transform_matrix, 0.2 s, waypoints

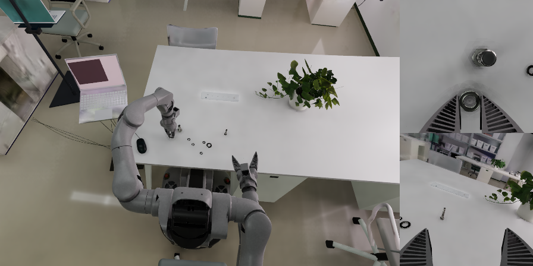R 362 -259 197, 93 -1 -37, 12 -94 32, 119. L 551 198 31, 0 0 -100, -46 -89 0, 33. Camera -170 -23 1293, 51 2 -86, 8 -100 3
right matrix: 0.346 0.120 0.930 0.362 0.339 -0.941 -0.005 -0.259 0.875 0.317 -0.367 0.197; gripper: 0.119
left matrix: 0.889 -0.457 -0.004 0.551 -0.457 -0.889 0.001 0.198 -0.004 0.001 -1.000 0.031; gripper: 0.033

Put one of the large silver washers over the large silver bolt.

left matrix: 0.817 -0.576 -0.003 0.564 -0.576 -0.817 0.000 0.186 -0.003 0.002 -1.000 0.068; gripper: 0.028
